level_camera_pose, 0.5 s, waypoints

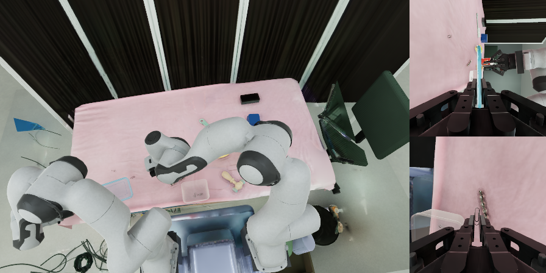R -179 1145 405, 13 98 -13, -31 16 94, 7. L -530 1129 292, 90 16 40, 15 -99 7, 6. Camera 1243, -2 88 48, 100 2 0
R455786351513598487469516594007 L367782323590516540515401507006

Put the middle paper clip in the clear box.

R475783339521596484485519597000 L367782323590516540515401507000
